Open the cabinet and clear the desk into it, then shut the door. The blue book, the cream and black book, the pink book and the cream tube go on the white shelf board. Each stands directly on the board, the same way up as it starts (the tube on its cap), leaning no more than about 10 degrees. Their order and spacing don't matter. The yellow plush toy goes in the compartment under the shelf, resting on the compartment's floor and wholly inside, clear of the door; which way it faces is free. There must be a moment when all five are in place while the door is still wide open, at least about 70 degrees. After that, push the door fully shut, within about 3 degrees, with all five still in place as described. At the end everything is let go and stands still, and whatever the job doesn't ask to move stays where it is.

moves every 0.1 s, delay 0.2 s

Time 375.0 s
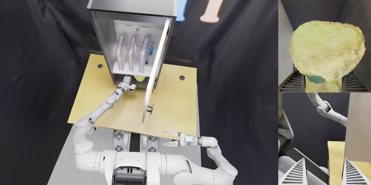C569 R547800272403520512512499599089e610728208 L494804422549520585491598482091e407743291

L503501498
L502501499
hold
hold
hold
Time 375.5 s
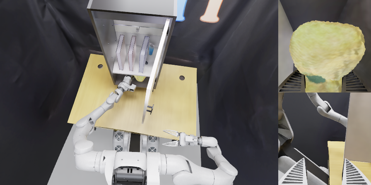C569 R547800272403520512512499599089e610728208 L495804422549520585490598482090e407743291

hold
R496500509500503500460 L500500500500500500531
R493501518500506500460 L500500500500500500531
R491501520500507500460 L500500500500500500526
R492501520500508499460 L500500500500500500506
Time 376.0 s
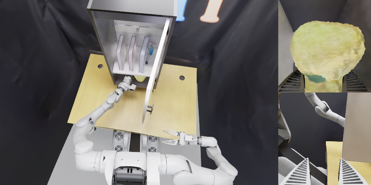C569 R546800275403520515515498599058e610727208 L495804422550520585490598483104e407743291

R492501519499508499465 L493499487
R491501517499507499490 L486498474
R491501518499507499500 L479500468
R491501518499507500500e494505488 L478501468
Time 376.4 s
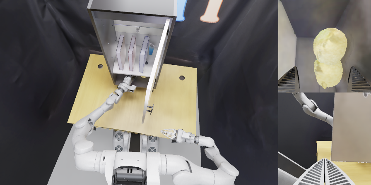C569 R543800284406521527527498596000e611726207 L494803418551519584491598483119e404744289

R491502518500507500500e491509484 L478500468
R491503517499509500500 L477500468
R491502519499508500500 L478500467
R491502518499507499500e494505489 L478500467
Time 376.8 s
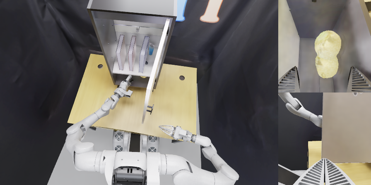C569 R540800293410521537537497593000e609727204 L487802406551519584491598483119e393743279

R491501520500508499500e492507487 L476501469
R491502518499509500500 L473502472
R491502518499508500500 L467504480
R491501520500507500500 L463505486500498500500e484489481
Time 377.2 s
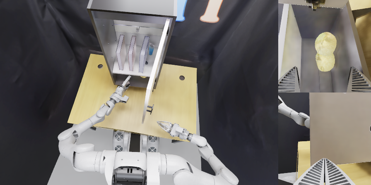C569 R536800302415522547548497588000e607728201 L479801393551519584490598484119e384740270

R491501520500507500500 L462506491e488491484
R491501521500508500500 L464510492499499499500
R491501521500508500500e491510493 L461510495
R491501521500508501500e490512493 L461508497499499498500
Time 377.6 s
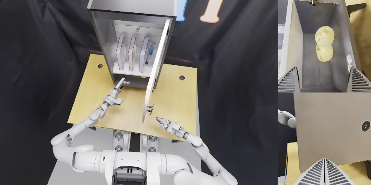C569 R534800311421522557557497582000e606730199 L465801389550518585491598485119e377736264

R492499523501508502500 L460507498500498498500
R491499522501508502500 L460506499501498498500
R492499522501508502500 L463506499501498498500
R493499518501506502500 L468505500500498498500
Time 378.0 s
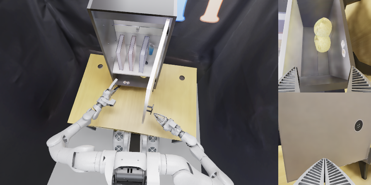C569 R531801319427521565566497575000e602734197 L451803389549516586493599485119e374732262

R495499515501505502500 L474503500500498498500
R497499509501503501500 L484501500
R498500503 L487502500500499498500
L486501501
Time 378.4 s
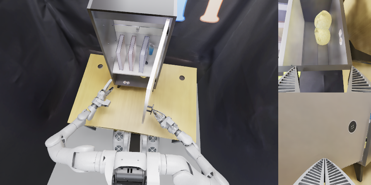C569 R529801326433518572573498569000e599738197 L440805388548514586496599487119e373730262

L485501502500498498500
L488499502
L490500501
L492500501501499499500
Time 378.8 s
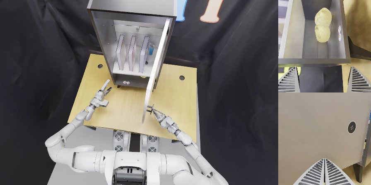C569 R529800326433518572573498568000e598739197 L436805388548513587497599487119e373730262

L491500501
L493500501500499498500
L494500501
L494499502
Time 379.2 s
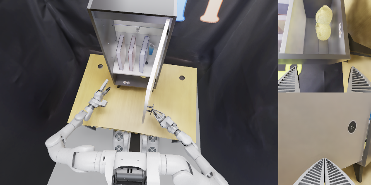C569 R529801326433518572573498568000e598739197 L433806389547511587498599488119e373731262

L496499502
L497499502
L497499501
L498499501
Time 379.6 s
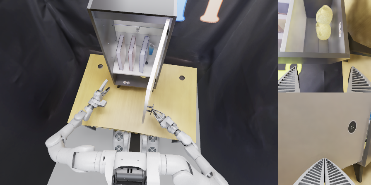C569 R528801326433518572573498569000e598739197 L432806389548511587499599488119e373731262

L498499501
hold
hold
hold
R487500503
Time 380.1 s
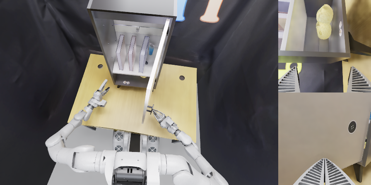C569 R528801326433518572573498569000e598739197 L431806389547511588500599488119e373731262

R473500506500502500500
R468498509500503501500
R468497510500503501500
R469497512500503500500
R468496513500503500500
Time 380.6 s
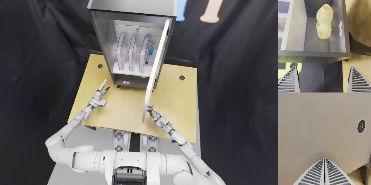C569 R518802328435518574575499567000e595743196 L431805389547511588500599488119e373731262

R469496516501504501500
R470496517501504501500e476521503
R471496520501503501500
R472496521500503501500
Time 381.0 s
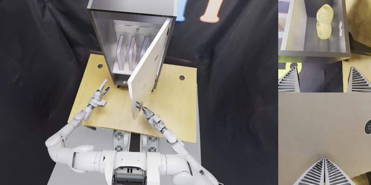C569 R505802334438519577578499563000e588750198 L431805389547511588500599488119e373731262

R474496524500503500500
R475496525501503500500
R476496527501504501500
R478496528501504501500
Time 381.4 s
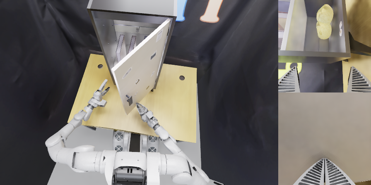C569 R494802342442519579580499560000e579757202 L431805389547511588500599488119e373731262

R480496530501503500500
R481496531500503500500
R483497532500504501500e471514519
R484497533501504501500e470513520
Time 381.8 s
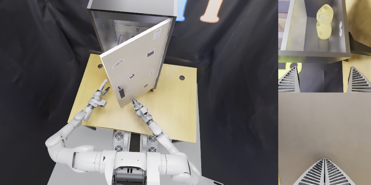C569 R485802352445519581583499556000e570764209 L431805389547511588500599488119e373731262

R485498533500503501500
R487498534500503500500
R489498535500504500500
R491497535500504501500
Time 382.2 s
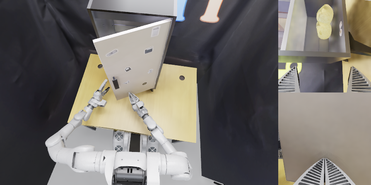C569 R479801365449518584585499552000e560769217 L431805389547511588500599488119e373731262

R493497533500503501500
R495498528501502500500
R497498523501502500500
R499498513
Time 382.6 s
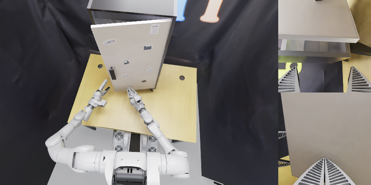C569 R476801378453518586588500548000e553771227 L431805389547511588500599488119e373731262

R499498511
R499499511500501500500
R499498511
R500500509
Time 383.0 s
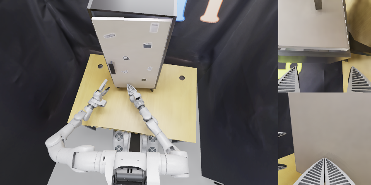C569 R476801384454518587588499547000e550771232 L431805389547511588500599488119e373731262

R500501507
R499500506500501501500e492500502
R500500506e492500502
R502500506
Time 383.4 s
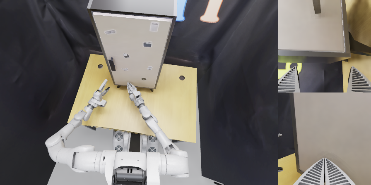C569 R476801387455518587589499546000e549771235 L431805389547511588500599488119e373731262

R502499507
R503498506
R503498504
R503498502
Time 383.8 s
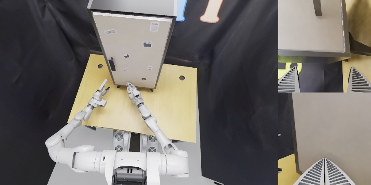C569 R475802389455518587589500546000e547771236 L431805389547511588500599488119e373731262

R503498502
R503499502
R503499502
hold
hold
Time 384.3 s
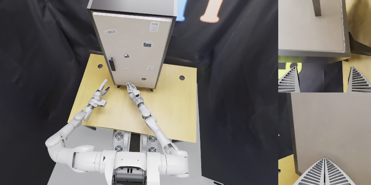C569 R475801389455518588589500546000e547771236 L431805389547511588500599488119e373731262

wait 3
R509488483
R518475467
R522472457499501499540
R522471456498501499540
R512485472498500500540
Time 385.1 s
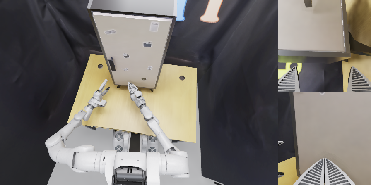C569 R480792382456516588589499545006e551771229 L431805389547511588500599488119e373731262

R503500488499499500536
R501505496499500499526
R501503498499500499512
R501503498
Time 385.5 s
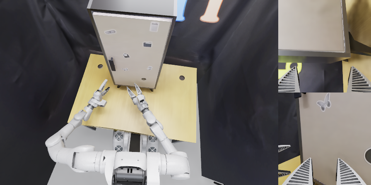C569 R484786374456517588589500545063e557770220 L431805389547511588500599488119e373731262

R501504498
R500502499
hold
hold
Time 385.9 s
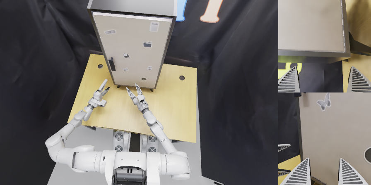C569 R484786373456518588589499545069e557770220 L431805389547511588500599488119e373731262

hold
hold
hold
hold
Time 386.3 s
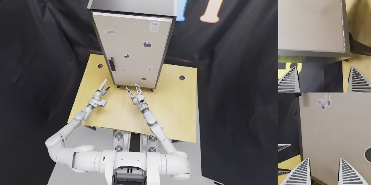C569 R484786373456518588589499545069e557770220 L431805389547511588500599488119e373731262

hold
hold
hold
hold
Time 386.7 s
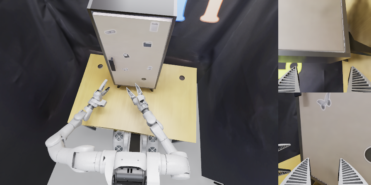C569 R484786373456518588589499545069e557770220 L431805389547511588500599488119e373731262

hold
hold
hold
